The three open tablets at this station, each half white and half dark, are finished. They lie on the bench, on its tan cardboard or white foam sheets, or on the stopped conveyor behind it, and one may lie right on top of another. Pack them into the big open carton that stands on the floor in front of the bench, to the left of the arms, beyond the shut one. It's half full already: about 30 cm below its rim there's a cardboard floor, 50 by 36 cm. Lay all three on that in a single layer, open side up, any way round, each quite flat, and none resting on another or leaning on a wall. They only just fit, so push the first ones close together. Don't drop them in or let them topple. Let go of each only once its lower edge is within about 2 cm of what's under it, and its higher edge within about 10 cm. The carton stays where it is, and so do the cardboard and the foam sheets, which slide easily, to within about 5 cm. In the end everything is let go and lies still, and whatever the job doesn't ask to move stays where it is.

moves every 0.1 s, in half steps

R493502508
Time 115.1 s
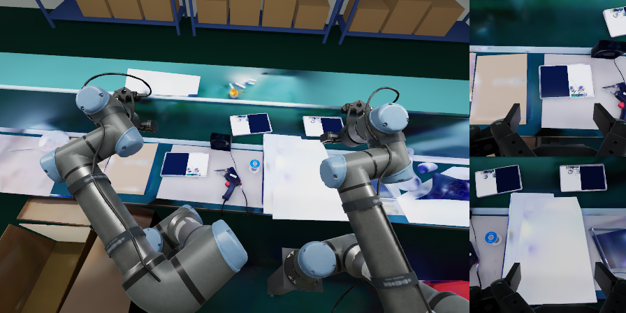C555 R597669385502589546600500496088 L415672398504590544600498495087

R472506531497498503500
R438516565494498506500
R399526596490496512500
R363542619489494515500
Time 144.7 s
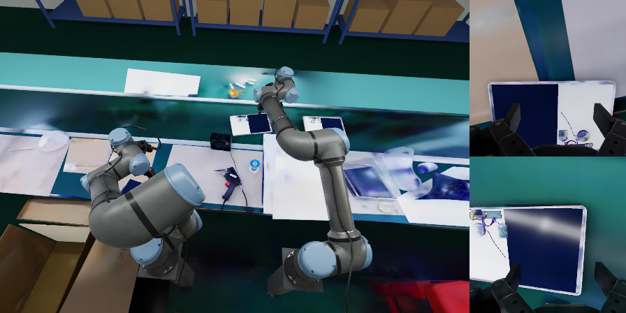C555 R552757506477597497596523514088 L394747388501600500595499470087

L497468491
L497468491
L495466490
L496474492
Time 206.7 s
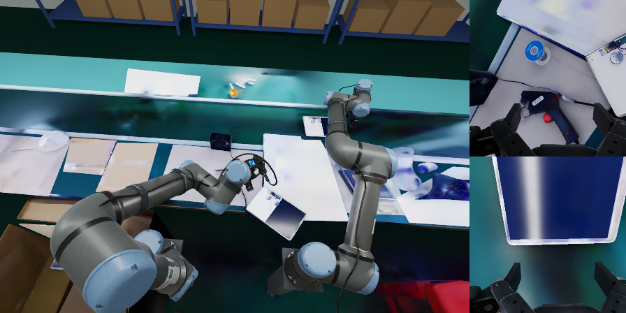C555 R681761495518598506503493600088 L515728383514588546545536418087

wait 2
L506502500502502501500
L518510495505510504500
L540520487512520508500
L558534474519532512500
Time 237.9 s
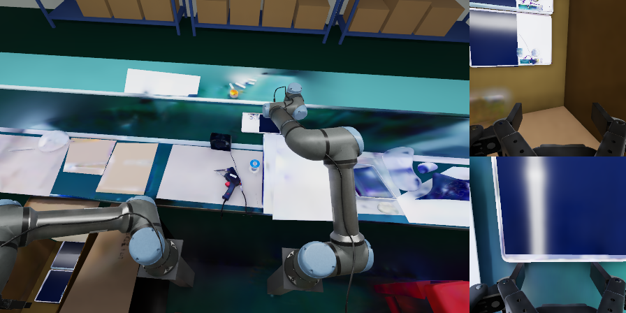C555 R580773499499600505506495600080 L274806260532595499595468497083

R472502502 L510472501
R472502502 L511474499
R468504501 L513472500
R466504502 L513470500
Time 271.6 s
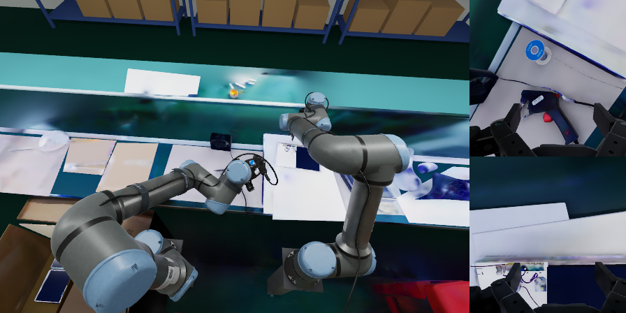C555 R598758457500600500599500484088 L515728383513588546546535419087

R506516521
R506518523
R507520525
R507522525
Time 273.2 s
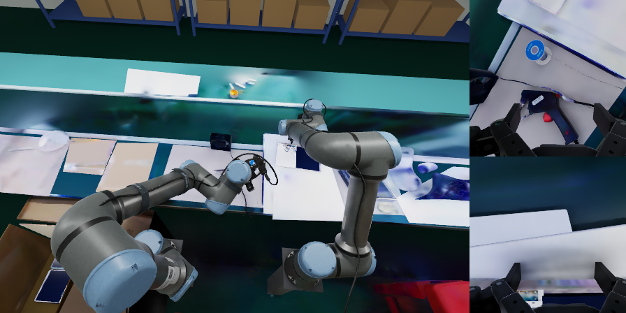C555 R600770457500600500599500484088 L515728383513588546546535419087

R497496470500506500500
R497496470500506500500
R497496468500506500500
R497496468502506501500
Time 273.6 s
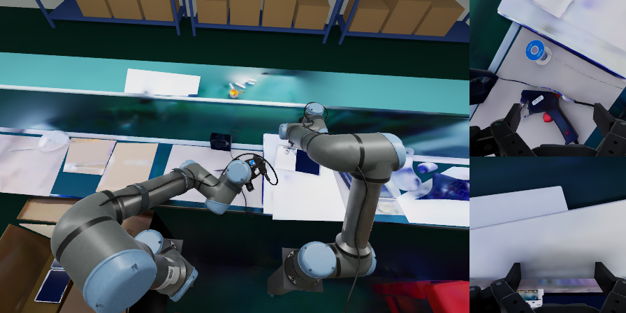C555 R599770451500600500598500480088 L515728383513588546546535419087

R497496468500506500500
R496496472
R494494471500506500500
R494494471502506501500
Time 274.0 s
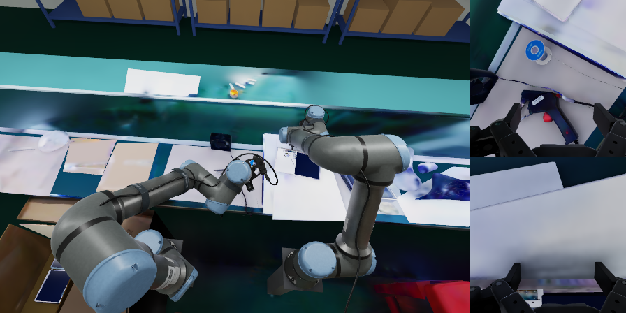C555 R599770446500600500597500477088 L515728383513588546546535419087

R496496467500508500500
R495496469
R495496469500506500500
R495496469502506501500
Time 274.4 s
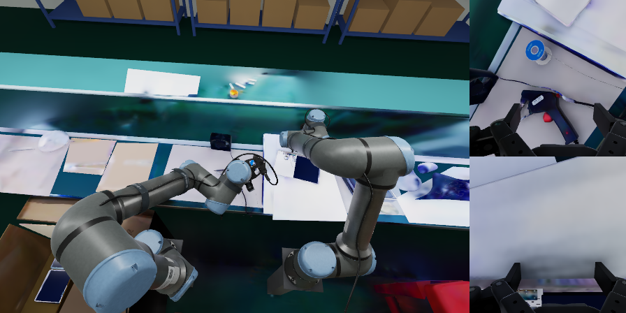C555 R598770441500600499596500474088 L515728383513588546546535419087

R496496467502508501500
R494496471
R494496471500506500500
R492496470
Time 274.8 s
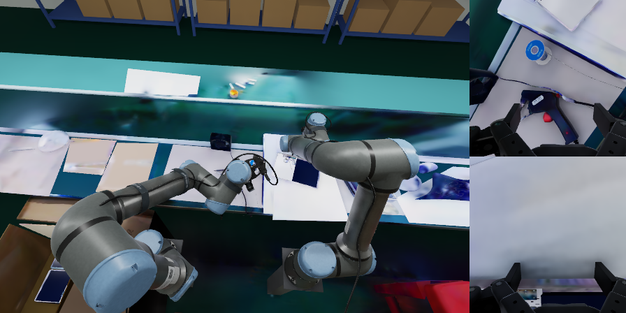C555 R598770435500600500595500470088 L515728383513588546546535419087

R491496468500506500500
R491496468500506500500
R492496470500508500500
R493496469500506500500
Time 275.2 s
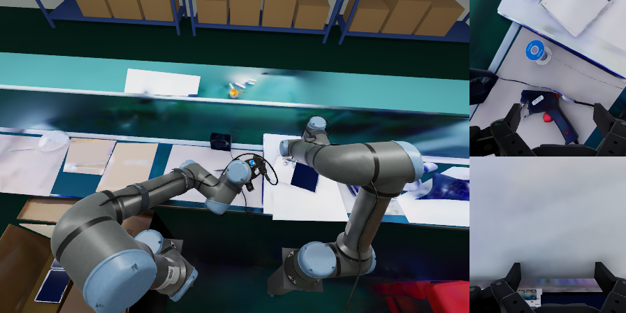C555 R596770428500600499594500465088 L515728383513588546546535419087

R492496470502506501500
R492496470502506501500
R492498472500506500500
R491498470501506498500
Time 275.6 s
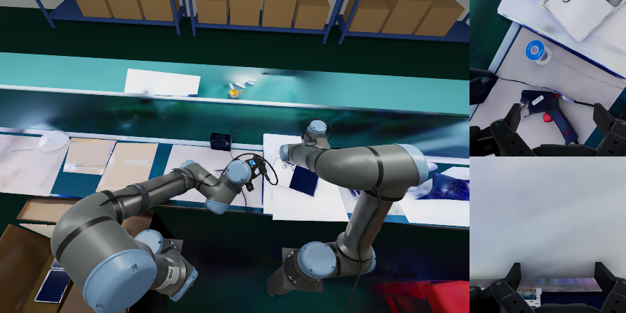C555 R595770423500600500592500462088 L515728383513588546546535419087

R489498469
R489496467500506500500
R491496470500506500500
R491496470500508500500
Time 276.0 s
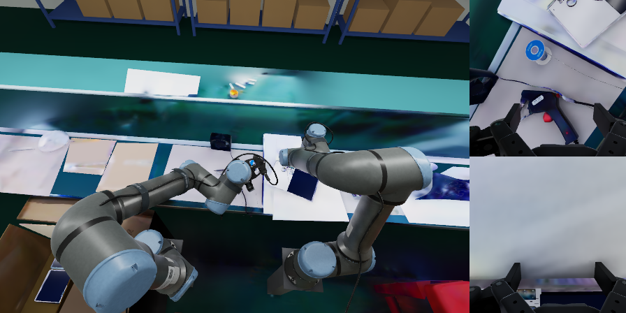C555 R593770417500600500591500458088 L515728383513588546546535419087

R491496470
R492496472500506500500
R490498472
R488498471500506500500
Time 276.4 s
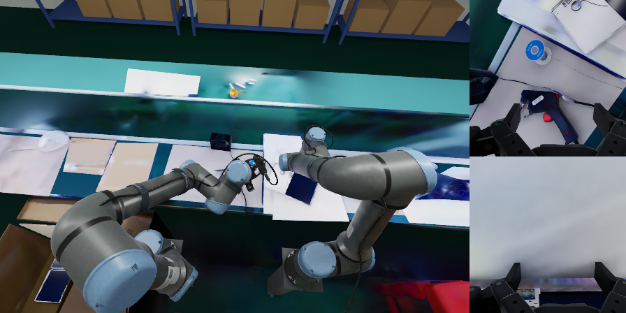C555 R592770412500600500589500455088 L515728383513588546546535419087

R487498469502506501500
R488496471502508501500
R488498471502506501500
R488498471500506500500
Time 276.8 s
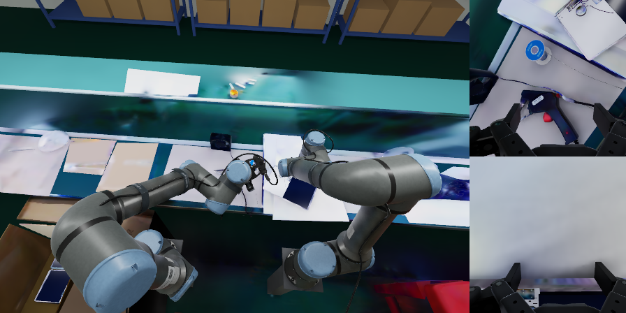C555 R590770406500600500588500452088 L515728383513588546546535419087

R487498469500506500500
R487496473
R487496473500506500500
R487498473
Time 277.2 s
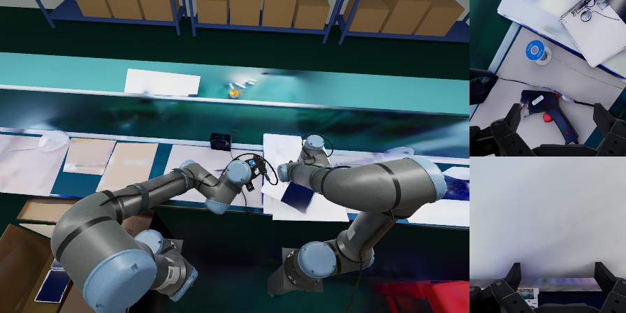C555 R588769401500600500586500449088 L515728383513588546546535419087

R486498471500506500500
R484498470500506500500
R484496470500508500500
R484498470502506501500
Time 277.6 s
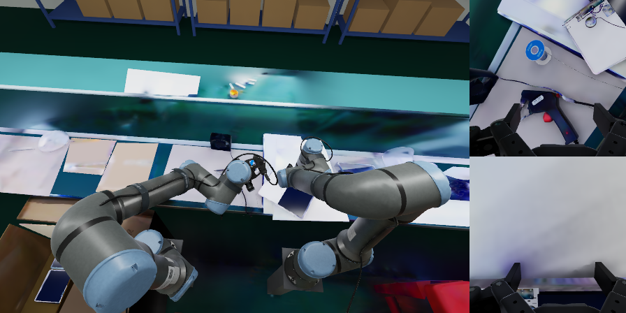C555 R586769396500600499584500446088 L515728383513588546546535419087

R486498471502506501500
R487498473
R485498474500506500500
R483498474
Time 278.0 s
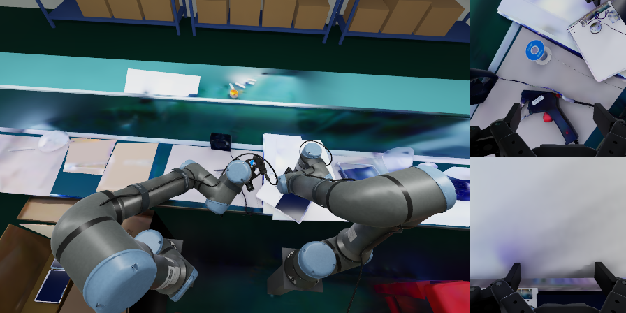C555 R583769390500600500582500442088 L515728383513588546546535419087

R481498473500506500500
R483498474
R484498472500506500500
R484498472
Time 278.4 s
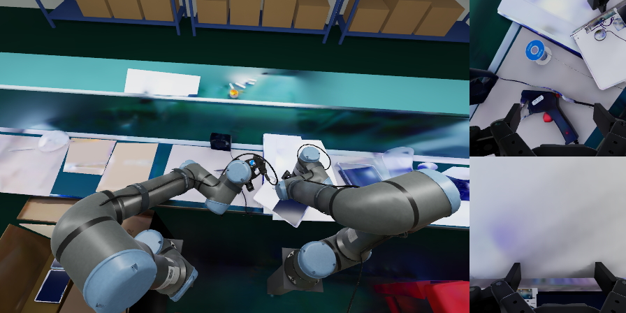C555 R580769385500600500580500440088 L515728383513588546546535419087

R482498471500506500500
R483498474
R482498476500504500500
R480498475
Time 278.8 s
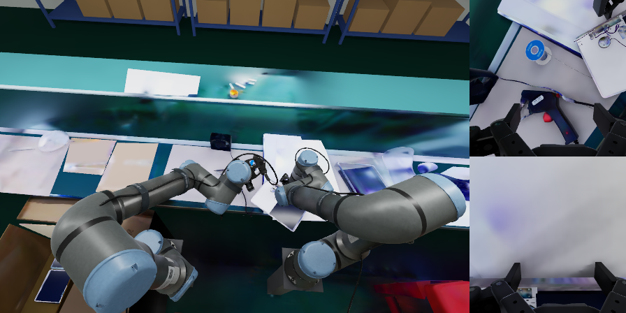C555 R577769380500600500579500438088 L515728383513588546546535419087

R479498475
R479498473
R479498475500502500500
R479500473
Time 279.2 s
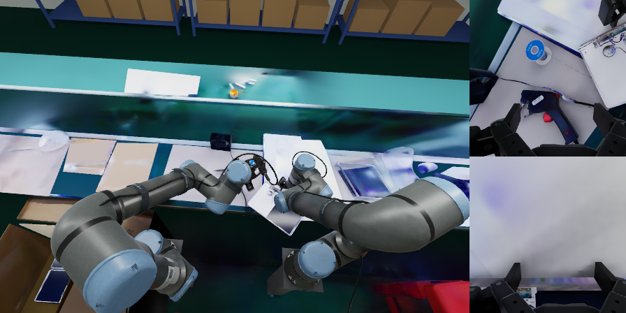C555 R573769375500600500578500437088 L515728383513588546546535419087

R479500475
R482498476
R491486489
R500476500
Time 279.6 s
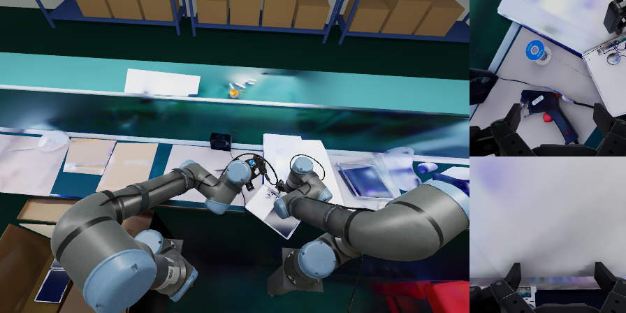C555 R571768372500600499578499437088 L515728383513588546546535419087

R505468510
R505468512
R505466512
R507466513
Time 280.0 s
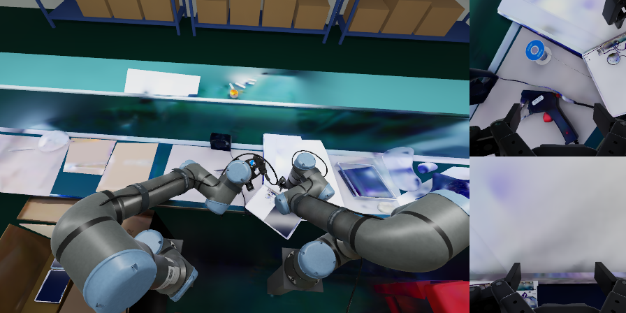C555 R572764373500600499578499437088 L515728383513588546546535419087

R507466513
R507468513
R507466513
R507466513
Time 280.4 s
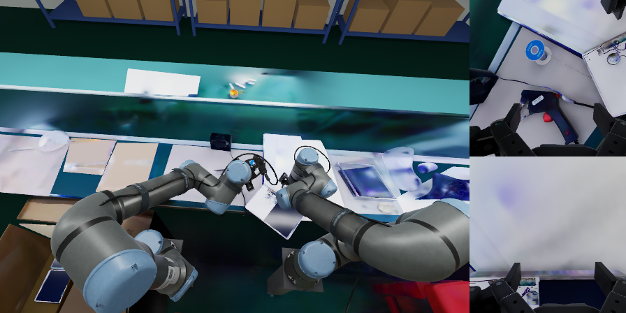C555 R573757375500600499578499437088 L515728383513588546546535419087

R507466513
R507468513
R507466513
R507466511
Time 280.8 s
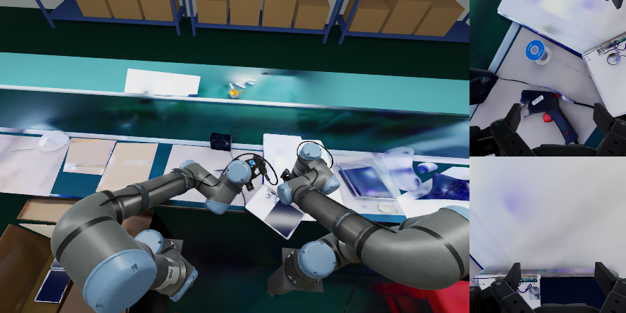C555 R575752377500600499578499437088 L515728383513588546546535419087

R507466511
R507466511
R507466513
R507466513
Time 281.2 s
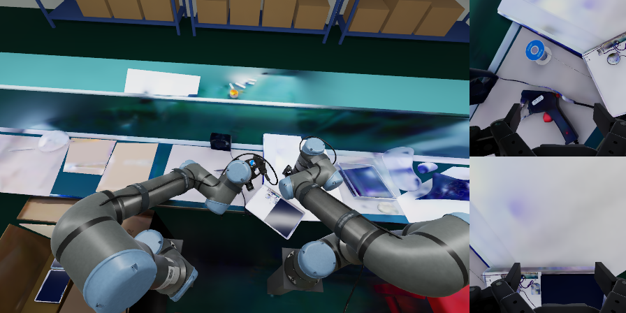C555 R576747378500600499578499437088 L515728383513588546546535419087

R507466513
R507466513
R507466513
R507466511
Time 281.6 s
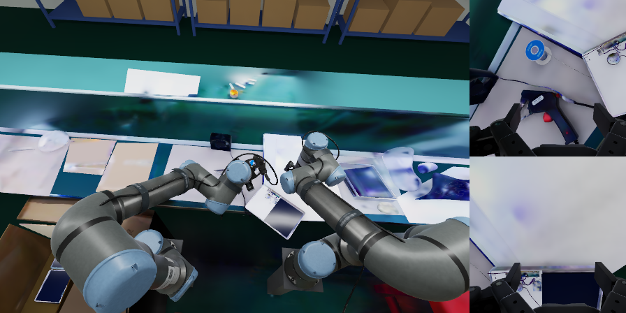C555 R578741380500600499578499437088 L515728383513588546546535419087

R507466511
R507466511
R507466513
R507464513
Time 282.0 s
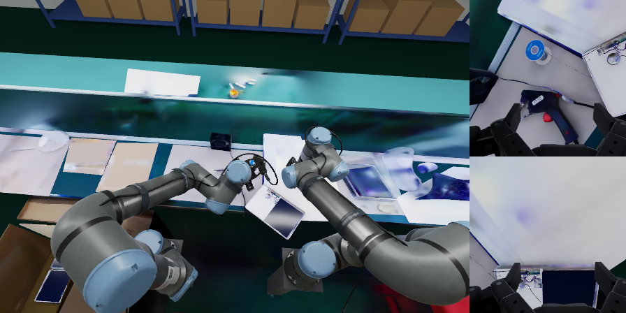C555 R579736382500600499578499437088 L515728383513588546546535419087

R507464511
R507466511
R504478508
R503488505
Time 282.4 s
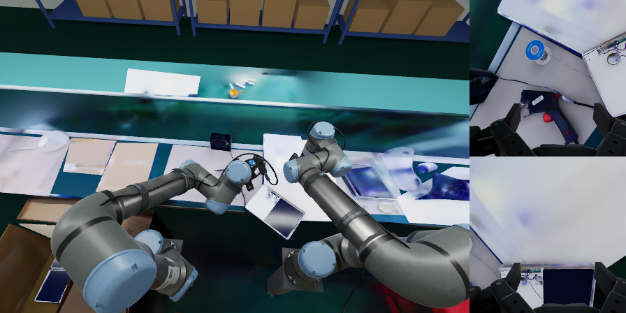C555 R580731384500600500578500437088 L515728383513588546546535419087

hold
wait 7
L503502499502502501500
L514508496505508504500
L530518491511518505500
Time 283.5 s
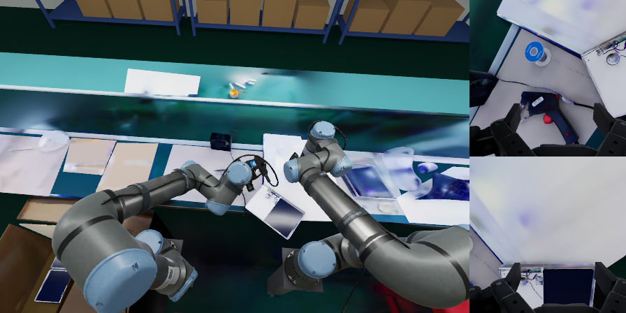C555 R580730384500600500578500437088 L517729382514587547543538418087

L547528483516528509500
L559536472520534510500
L569540461523540513500
L573544447527544515500
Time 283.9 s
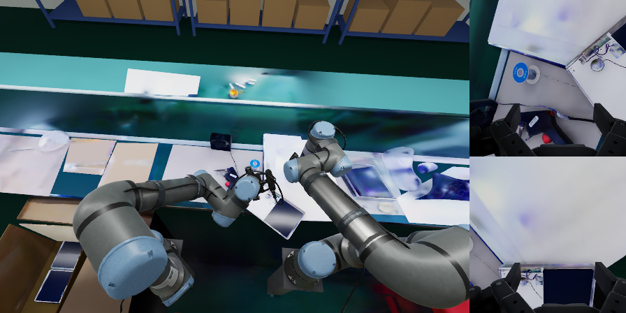C555 R580730384500600500578500437087 L526734378518583553526548416087

L573546435531546516500
L568546423533546514500
L562544415533546514500
L552540407533546514500
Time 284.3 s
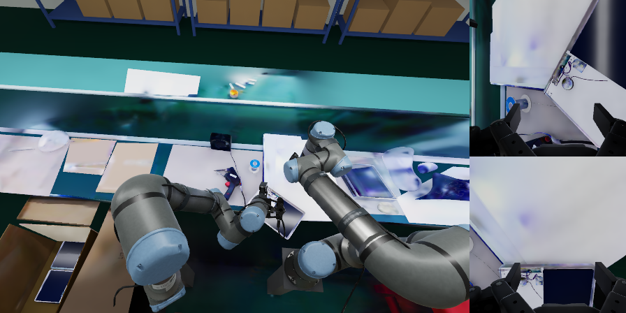C555 R580730384500600500578500437087 L539742365528573562497566425087

L541538402533544514500
L530532403532540512500
L520528408529534509500
L510520419525530508500
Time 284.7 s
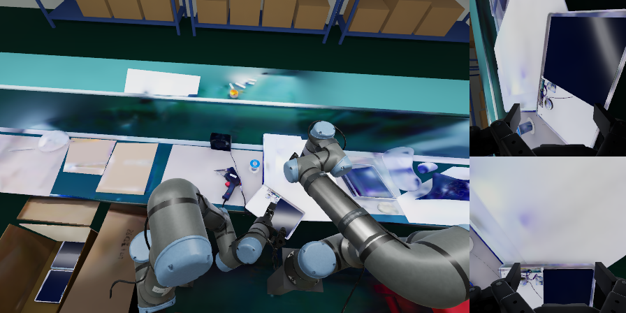C555 R580730384500600500578500437087 L546748346541561568472579446087

L502516432521524507500
L499512449515518505500
L497508468510510501500
L498502487
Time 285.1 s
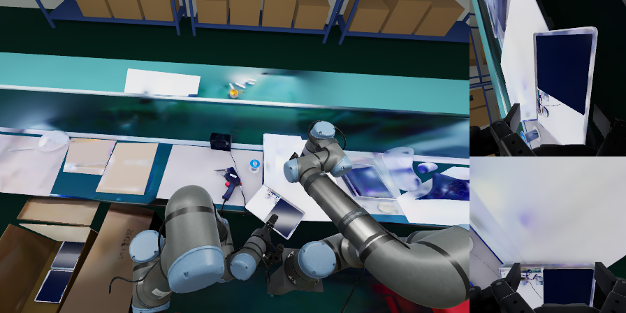C555 R580730384500600500578500437087 L546750337547556568465583456087

hold
hold
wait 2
L501512503503500497500
L503522505506500495500
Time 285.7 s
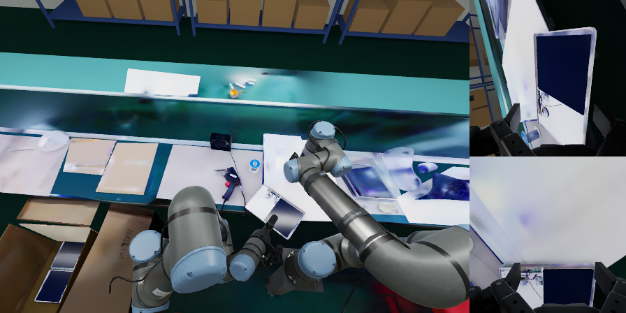C555 R580730384500600500578500437087 L546751337548554569466584458087

L505532506508500494500
L507528504509500492495
L507530504509498492495
L505530504509498492500
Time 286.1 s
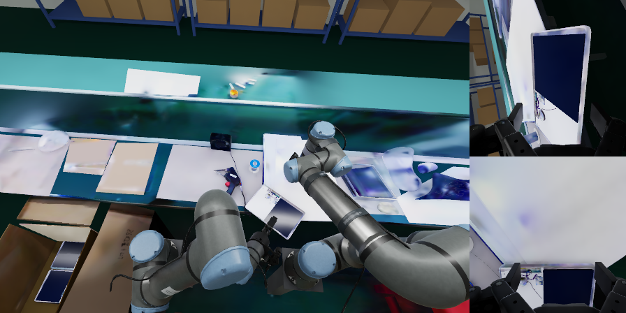C555 R580730384500600500578500437087 L547757338550548572470587462082

L506530506508500494500
L506530506509500492500
L508528507508500494500
L510524514508498496493
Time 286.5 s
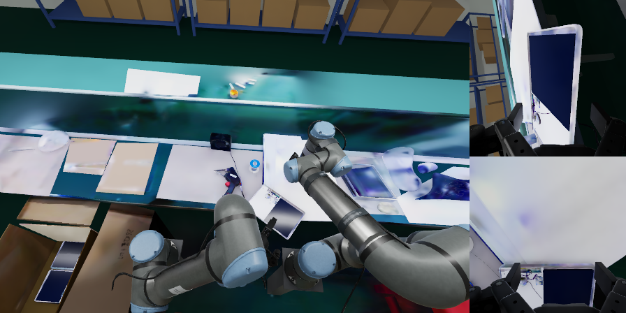C555 R580730384500600500578500437087 L548762339551543575473590467082

L516518517505500497493
L516514522503500497493
L518510522501500498495
L520508525500500500495
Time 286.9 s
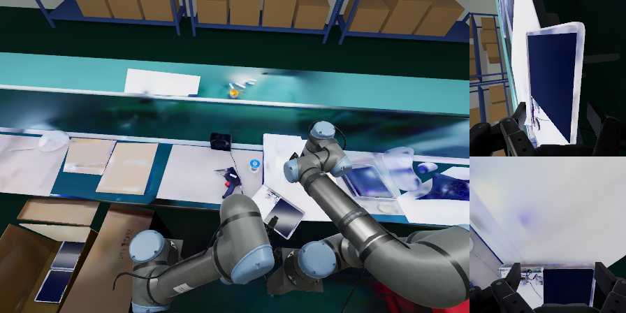C555 R580730384500600500578500437087 L550764342552541575475591468075

L520506523500500500495
L512492514500500500487
L505478504500500500487
L500472500500500500488
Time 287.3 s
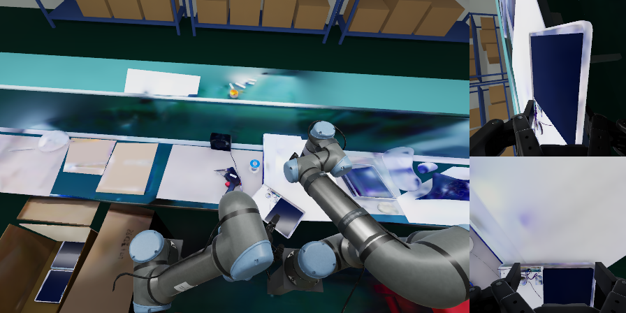C555 R580730384500600500578500437087 L553763345552541575474591468057

L499470497500500500485
L497470497500500500485
L497468497500500500486
L500470500500500500483
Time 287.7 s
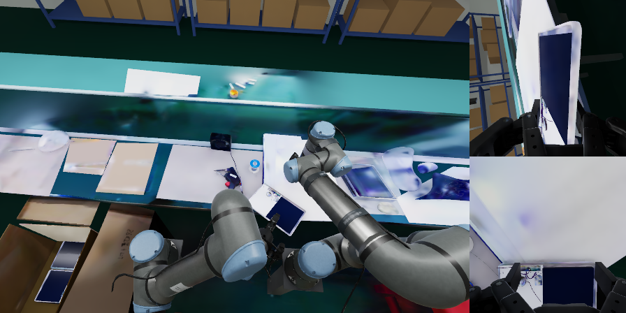C555 R580730384500600500578500437087 L552758345552541575474591468042

L502468501500500500482
L504468501501500498484
L502480501501500498474
L500492500500500500475
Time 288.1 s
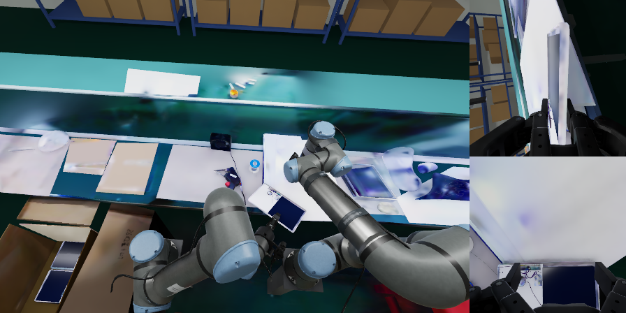C555 R580730384500600500578500437087 L553753345552540575475591468016

L500500500500500500477
L500500500500500500489
L500500500500500500489
L500500500500500500489
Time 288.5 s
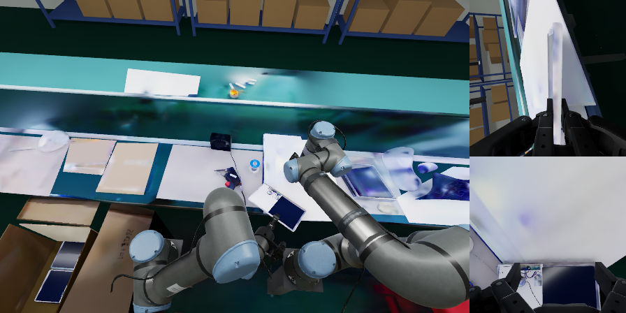C555 R580730384500600500578500437087 L553752345552541575475591468011

hold
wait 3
L498488499
L499476497
L497466497
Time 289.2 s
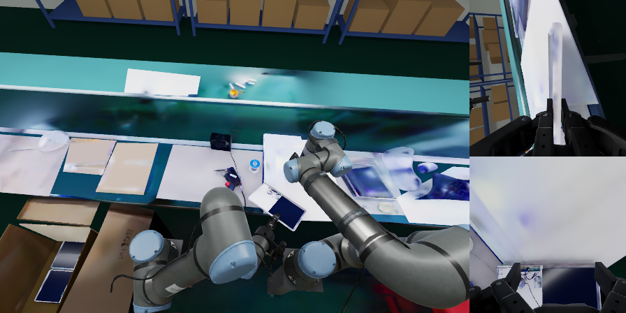C555 R580730384500600500578500437087 L552750345552541575474591468011

L497466495
L495466494
L495466494
L495466496
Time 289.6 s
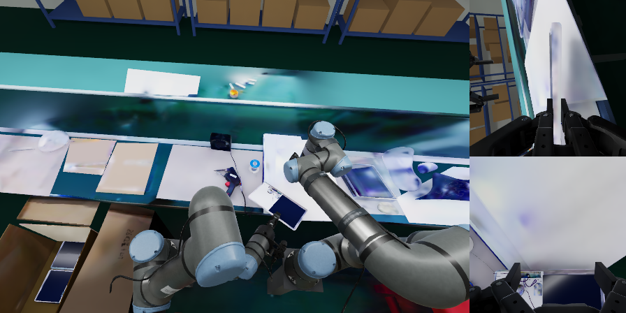C555 R580730384500600500578500437087 L552744344552541575474591468011

L497466497
L497466495
L495464494
L495464494
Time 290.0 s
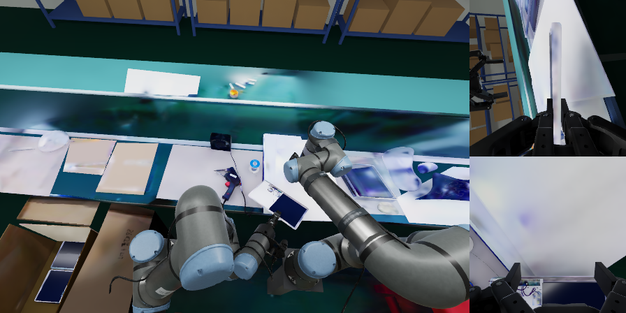C555 R580730384500600500578500437087 L551738343552541575474591468011

L495466494
L499478497
L498490499
hold
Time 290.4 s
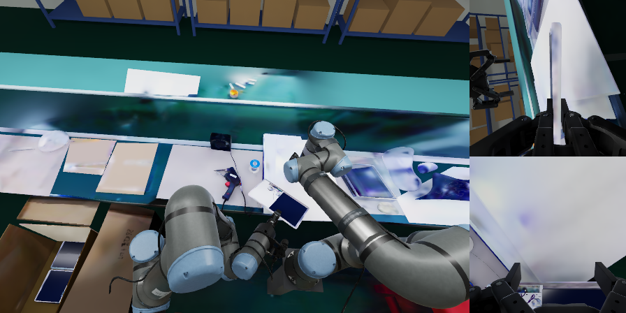C555 R580730384500600500578500437087 L551735343552541575474591468011

hold
L496496507
L488492526500494500490
L475484555500488500490
L459476586498480499490
L440470611498474499490
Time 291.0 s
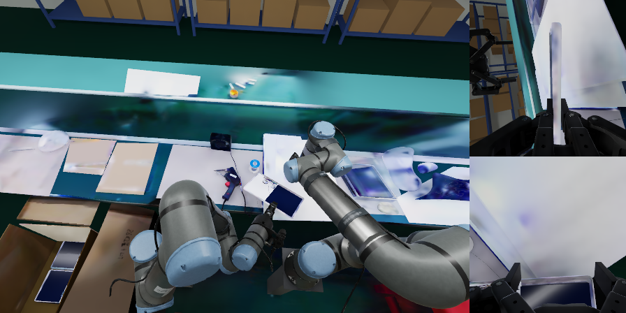C555 R580730384500600500578500437087 L546732353545541579477591466011

L420464630498468499490
L399460644500462500490
L375456654500458500490
L351454655498456499490
